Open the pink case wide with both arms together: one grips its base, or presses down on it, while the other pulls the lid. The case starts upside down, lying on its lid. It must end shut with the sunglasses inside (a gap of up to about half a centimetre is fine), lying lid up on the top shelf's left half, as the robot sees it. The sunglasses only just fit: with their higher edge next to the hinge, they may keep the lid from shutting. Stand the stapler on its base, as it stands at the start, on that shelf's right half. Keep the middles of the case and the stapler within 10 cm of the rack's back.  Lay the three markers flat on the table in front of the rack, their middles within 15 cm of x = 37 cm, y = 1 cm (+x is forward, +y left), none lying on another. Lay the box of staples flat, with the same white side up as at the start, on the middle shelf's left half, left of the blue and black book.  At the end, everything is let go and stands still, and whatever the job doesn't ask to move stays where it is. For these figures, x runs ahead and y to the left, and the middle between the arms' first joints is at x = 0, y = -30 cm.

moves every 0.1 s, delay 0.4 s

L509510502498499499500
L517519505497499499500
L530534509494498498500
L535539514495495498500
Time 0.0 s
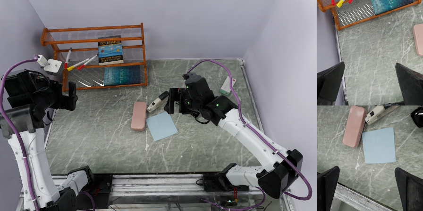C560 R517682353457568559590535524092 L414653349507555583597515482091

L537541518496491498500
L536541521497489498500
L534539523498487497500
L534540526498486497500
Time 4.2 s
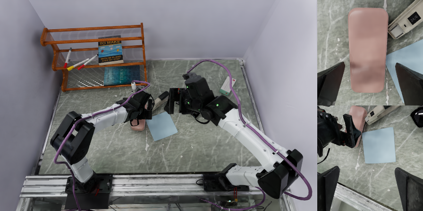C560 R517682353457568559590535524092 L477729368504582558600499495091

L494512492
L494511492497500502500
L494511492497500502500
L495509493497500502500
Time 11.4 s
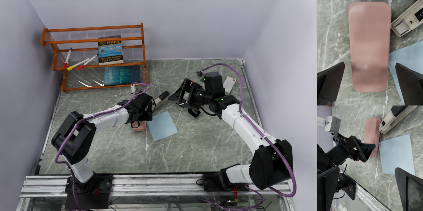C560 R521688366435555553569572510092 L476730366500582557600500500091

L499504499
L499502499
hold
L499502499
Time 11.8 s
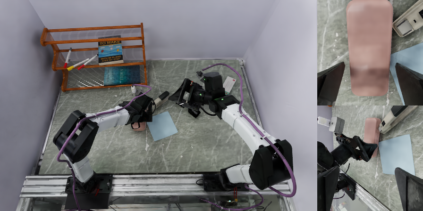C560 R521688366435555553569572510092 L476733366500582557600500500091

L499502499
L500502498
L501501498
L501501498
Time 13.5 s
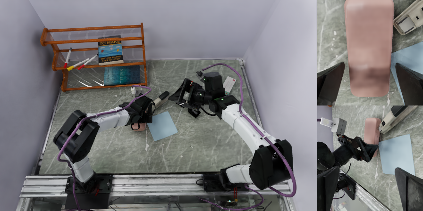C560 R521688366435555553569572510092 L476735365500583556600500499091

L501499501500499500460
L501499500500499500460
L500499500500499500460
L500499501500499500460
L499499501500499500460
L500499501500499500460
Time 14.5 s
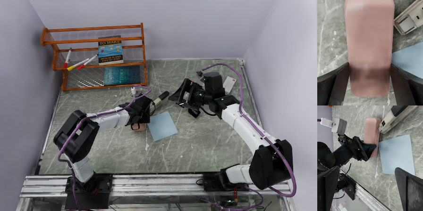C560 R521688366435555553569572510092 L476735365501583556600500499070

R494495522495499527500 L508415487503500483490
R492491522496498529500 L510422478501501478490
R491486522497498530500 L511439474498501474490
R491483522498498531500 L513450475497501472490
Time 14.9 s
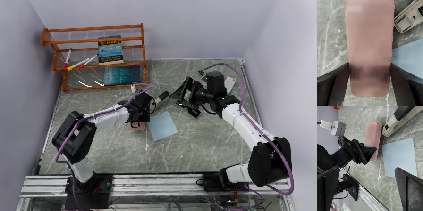C560 R521688369431549552562578509092 L476727365500584555600500500070

R491482521498498531500 L515458483497501470490
R492481522498499531500 L516461488499501469490
R489480521498499530500 L517467492499501468490
R487479520499499530500 L518470496500502468490
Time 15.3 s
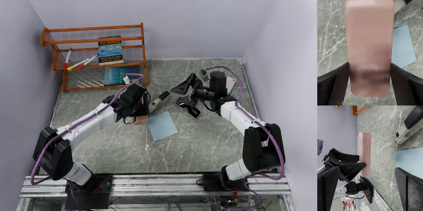C560 R521690377421534551542591504092 L479705360517580557598480499070

R480479513500499523500 L521470501501502466490
R474480507501500516500 L523468505503502465490
R477479501502499510500 L524467507504503464490
R484480501503500507500 L524465509506503464490
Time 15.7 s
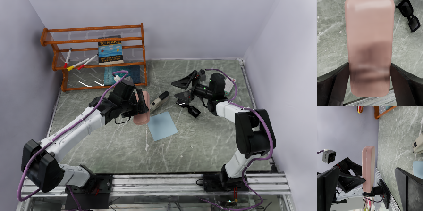C560 R518689385414512550513599499092 L482695356537575555588453503070

R495487506501502504500 L524464511507503463490
R499491508500504503500 L524463512508503463490
R500493509500504502500 L523464515508503462490
R500494508500504502500 L522464518509504462490
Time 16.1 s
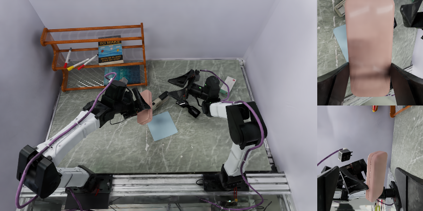C560 R512686385411501547501600499092 L486693357555564554572431507070

R499494507500503501500 L521470523509504462490
R499495505 L520478527509504463490
R499496503 L519483528510504464490
R498499501 L516482529511503465490
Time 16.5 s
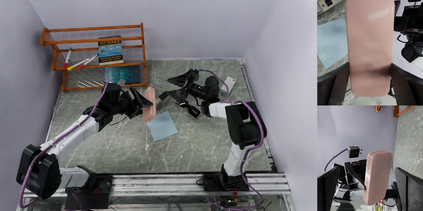C560 R512685386412500548499600499092 L491690360570545556549413509070

R498501499 L513475525513503469490
R498501499 L509469520514503473490
R499502499 L505464510515503480490
L502463503514503486490
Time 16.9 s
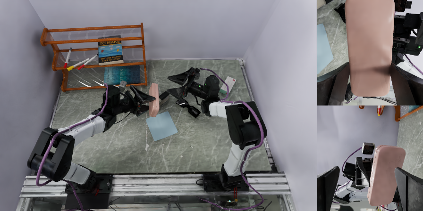C560 R512684387414499550499600500092 L495695367577529556526404513070

L500467499513503490490
L499472498511503493490
L499478497509503495490
L498482498508502496490
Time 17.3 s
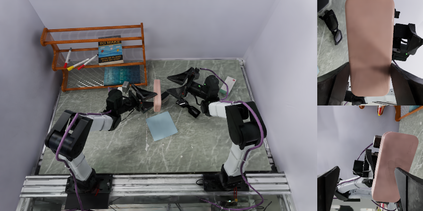C560 R512684387413499550499600500092 L498695374581511558506401511070

L498485498507502497490
L499488499506501498490
L500492499504501499490
L500496499
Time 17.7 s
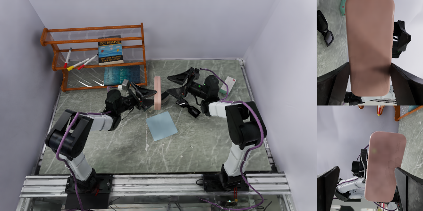C560 R512684387413499550499600499092 L498691374582506557502400507070

hold
hold
hold
hold
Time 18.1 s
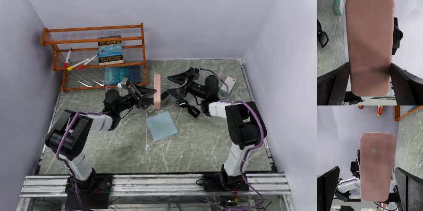C560 R512684387413499550499600499092 L498688374583501556499400502070

R495504498
R489508497499500499500
R483508496
R481506497
R484504500499502499500
R488503503
R491501505500503500500
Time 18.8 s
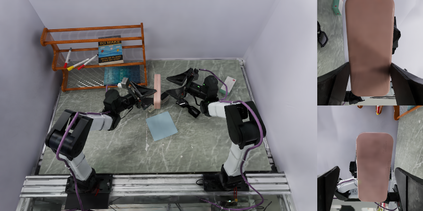C560 R510685387413500549499600498092 L498688374583500556499400502070

R491500505501503500500
R491501504
R491500504501503500500
R493498503501503500500
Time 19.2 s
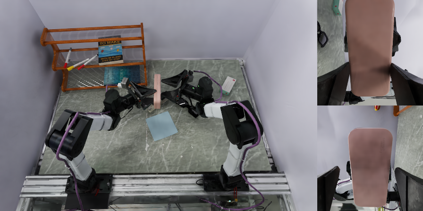C560 R505687385412501547500600496092 L498688374583500556499400501070

R496498504501503500500
R499498504
R500499504
R500499503
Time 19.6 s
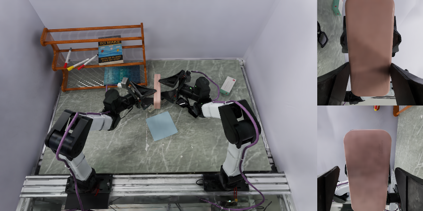C560 R502687385412502548500600496092 L498688374583500556500400501070

R500499503
R500499503
hold
hold
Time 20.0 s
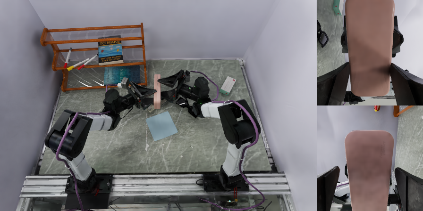C560 R501687385412501548500600496092 L498688374583501556500400502070

hold
hold
hold
R499500499501500500460
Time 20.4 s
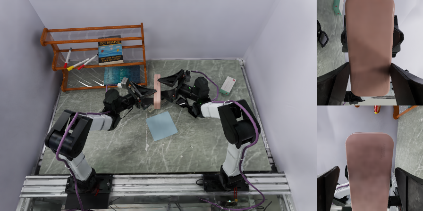C560 R502687386413501550500600496092 L498688374583501556500400502070

R499499499501500500460
R500499499501500500460
R500498499501500500460
R500498499501499500460
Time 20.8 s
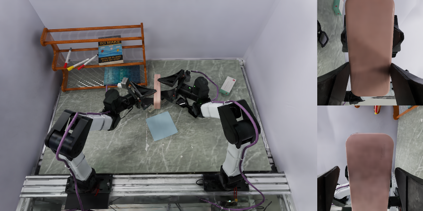C560 R501687386413501550500600496086 L498688374583501556500400502070

R500498499501499500460
R501498499501499497490 L499501500499500504490
R502498499501499493490 L498500500499500507490
R504496499501499487490 L496500500499500514490
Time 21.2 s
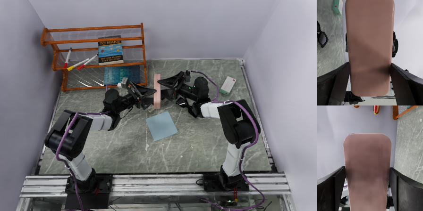C560 R501687386414502550500600496070 L498687374583500556500400501070

R506493499502500481490 L496496501500500518490
R509491500502500477490 L496494502501501522490
R511493500502501475490 L497496502500501524490
R512501499500501473490 L497503501498501527490
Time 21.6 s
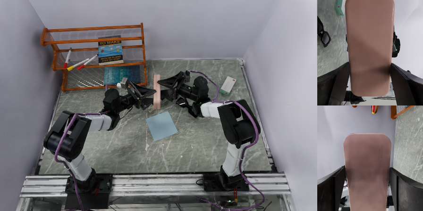C560 R501688386413505549503600495070 L497688373582504556504400502070

R512509496498501471490 L496510498496501528490
R512511494496500471490 L496512497495501528490
R512509493497500471490 L495511496495501528490
R512507492497500471490 L496508495495501528490
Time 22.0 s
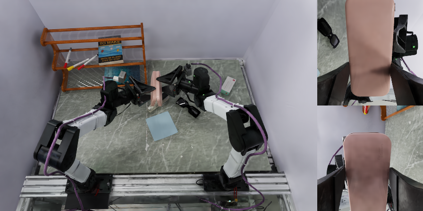C560 R502683387415518550520598500070 L495683375580516557521402498070

R512504491497501471490 L496506494496501528490
R511503490497500471490 L496505493496501528490
R511505489497500471490 L496506493496501528490
R510508489496500475490 L496510493495501526490
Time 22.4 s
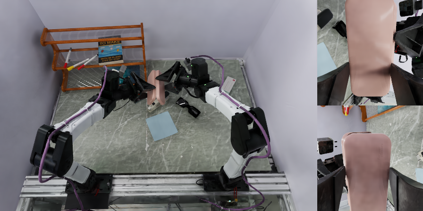C560 R503683389422538550544590500070 L493683376574536557544410499070

R509514490494500477490 L497515494494500524490
R508519491493500484490 L499520494493500517490
R507519492493500489490 L500520495493500511490
R506516493494500494490 L501517496495501507490
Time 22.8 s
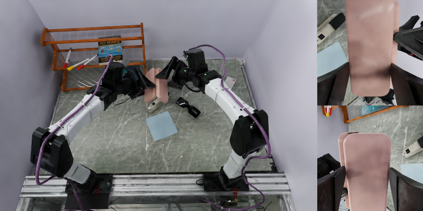C560 R504677389436555553566575502070 L492679376562552559566425497070

R506511495496500496490 L501513498496501505490
R506509497497500497516 L502511500497501504490
R506508498497500497516 L502510500497501504490
R505507498498500497515 L502510500498501503490
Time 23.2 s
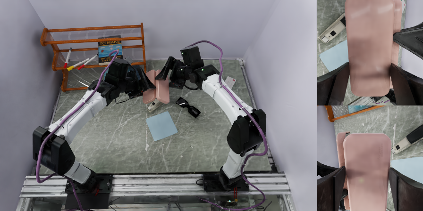C560 R504680387442564551574567500070 L491681374556561557574432500070

R503505499 L503504500
R502502501 L504496500
L504493500
L504493501
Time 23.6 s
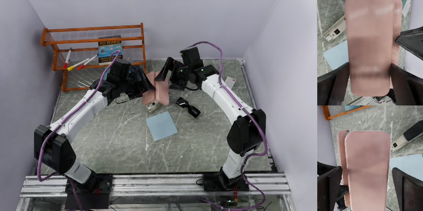C560 R505682386444566549576565500084 L490685374552565555577436503070

R506490501500500499500 L504494501501501496490
R513481501500500497500 L504495501501501494490
R527484500500500504489 L505498500501501488490
R539494498500500511489 L505500501501500482490
R537505493499500513492 L505503498500500482490
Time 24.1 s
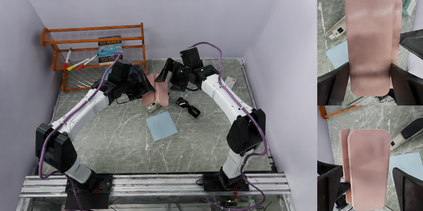C560 R506682386445567549577564499084 L490685374552566554578437502070

R531507490501498520488 L502502499500499480490
R520501491505496526489 L503495501502499477490
R510502490507495531488 L504493501503499474490
R504502493507496533495 L504492500503499472490
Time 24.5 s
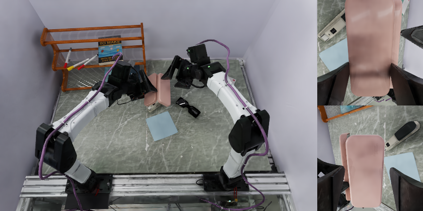C560 R518683388445568549575566492074 L493687373559561553571430502070

R491503496508496535500 L505491501503499471490
R481502495509496535500 L506489501504500471490
R473499495509496536500 L507486501504500471490
R472499497508496535500 L507486501504500471490
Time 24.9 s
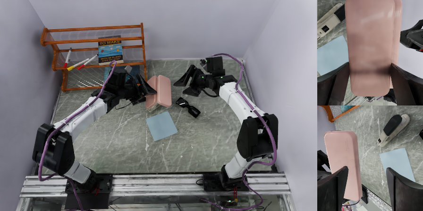C560 R526690385435558549563577490061 L493690373567552553560420503070

R470493498507497532500 L505490501503500473490
R468486495507496528500 L503495501502500477490
R470477493508496524500 L500496500501500481490
R475474493508497521500 L499494500502500484490
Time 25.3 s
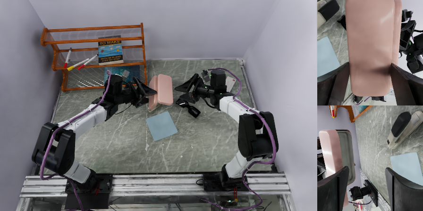C560 R523699385421534552534593491059 L496689373577531555536407503070

R485480492505497515500 L497494499502500488490
R488486491503498511500 L497498499501500489490
R490490490502498508500 L496502498500499490490
R488494490501498507500 L496505498499499489490
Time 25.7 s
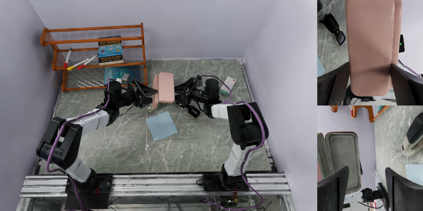C560 R515699386416514552513599495059 L498688374581517555519402502070

R487499490500498506500 L497506497498499489490
R488501491499499506500 L497504498498499489490
R491501492499500505500 L497502497499500490490
R494499493499500504500 L497502496500500493490
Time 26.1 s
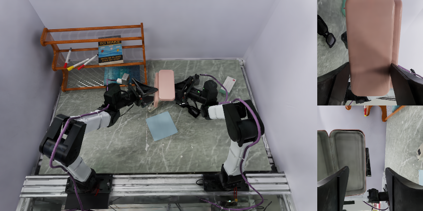C560 R513695386414506551506600498059 L499686374583509556511401500070

R497499493 L497502495499500495490
R498500493 L496504495499500497490
R498501493 L496505495
R498502493 L496507495
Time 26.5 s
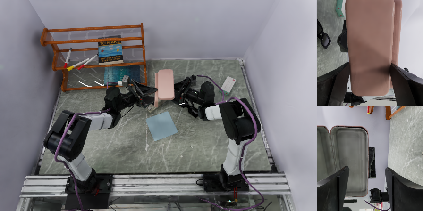C560 R510695385414503550502600498059 L499687375583503556503400501070

R498502493 L497508496
R499501496 L498505498
R500500498 L498502500
hold
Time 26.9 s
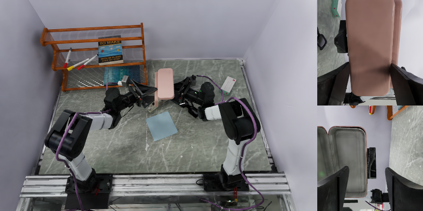C560 R509695385414502550501600498059 L498686374583500556500400500070

hold
L498501501
L498501501
hold
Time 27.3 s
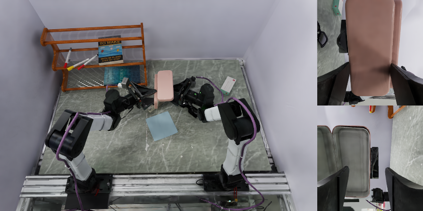C560 R509695383413501550500600497059 L498688374583500556499400501070

hold
hold
hold
R493500500
R486500500
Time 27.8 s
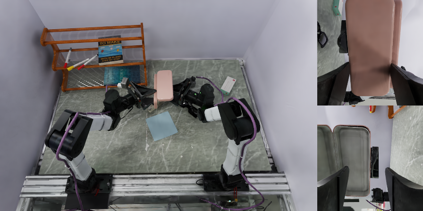C560 R509695383414501550500600497059 L498688374583500556499400501070

R487500500
R485500501
R487499505
R487498506
R489497506
R490495507501502500500
R490494508
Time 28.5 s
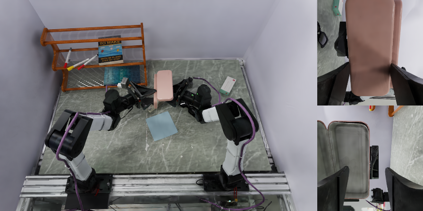C560 R505696382413501549500600497059 L498688374583500556499400501070

R489494508
R487493508
R489494508
R492494508
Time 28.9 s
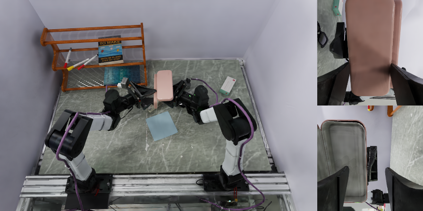C560 R502697382414502550500600496059 L498688374583500556499400501070

R495495507
R497495507
R497494507
R496494507
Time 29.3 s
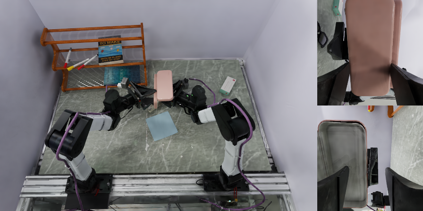C560 R500696382414502551500600496059 L498688374583500556499400501070

R497495506
R498498503501500501460
R499500500500500500460
R499501499500500500460
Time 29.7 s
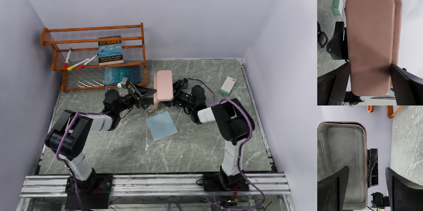C560 R499696382414502551500600496059 L498688374583500556499400501070

R500498499500500500479
R500498499501500500485
R501497500
R501498500
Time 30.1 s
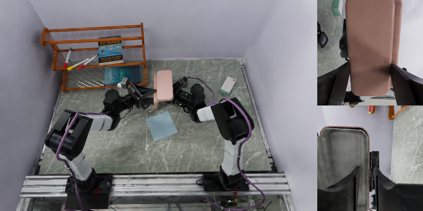C560 R499696384414502551500600497016 L498688374583500556499400501070

R501498500
R501498500
R500498500
R500498500
R500498500
R500498500
R501498500
R500498500
R500498500
R500498500
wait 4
L501500500500500500523
L500500500500500500523
L500500500500500500522
hold
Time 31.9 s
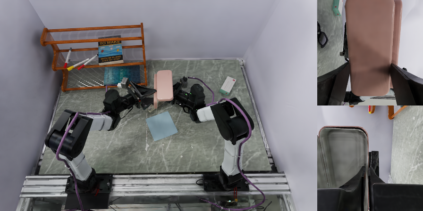C560 R499696384414502551500600496003 L498688374583500556499400501070

hold
hold
hold
L484499500
